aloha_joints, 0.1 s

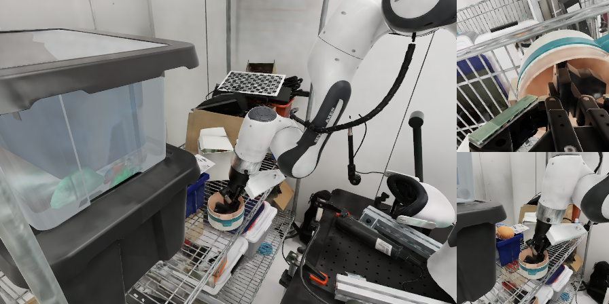R joints -13 35 12 -123 -55 170 62, 597 54 79, 27 -2 -96, 21 98 4, 15. Camera 219 621 650, 50 -72 -49, -82 -57 0
[-0.223, 0.617, 0.213, -2.150, -0.967, 2.975, 1.083, 0.17]

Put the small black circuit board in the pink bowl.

[-0.223, 0.617, 0.213, -2.150, -0.967, 2.975, 1.083, 0.39]
